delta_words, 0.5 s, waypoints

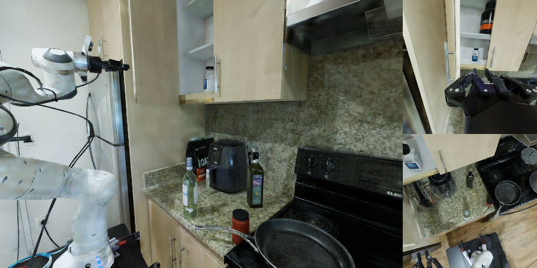R -380 -213 937, 80 -3 60, 60 -3 -80, 32. Camera 550, 0 14 99, 100 2 0

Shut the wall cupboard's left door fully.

R left 41 up 2 away 67 tipaway 1 cw 3 tipleft 2 close 1
